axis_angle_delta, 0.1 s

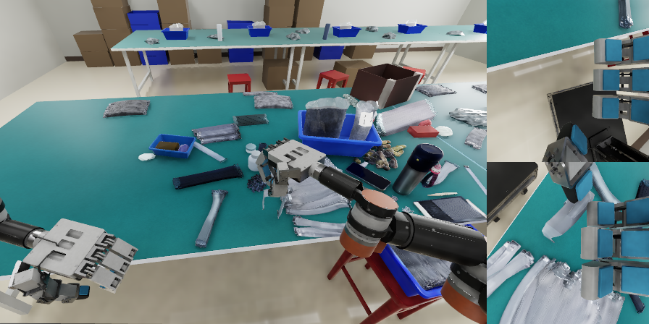R 558 -82 172, -6 4 -100, -99 -8 6, 0, tips -98 -74 130, -83 -87 117, -50 -87 90, -26 -103 86. L 310 350 81, 4 -3 -100, 31 -95 4, 18, tips -99 69 133, -89 99 125, -63 115 123, -36 126 115. Base. Head 0 41. Camera 126 1 652, 75 0 -66, 0 -100 1

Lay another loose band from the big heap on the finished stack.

right position: 0.1 -1.4 0.1; rotation: -0.67 -0.71 -0.22 0.6; thumb: 0.0 0.0 0.0; index: 0.0 -0.1 0.1; ring: 0.0 0.0 0.0
left gripper: 1.9; thumb: 0.0 0.1 -0.1; index: 0.0 0.0 0.0; middle: 0.0 0.0 0.0; ring: 0.0 0.0 0.0
base: 0.0 0.0 0.0
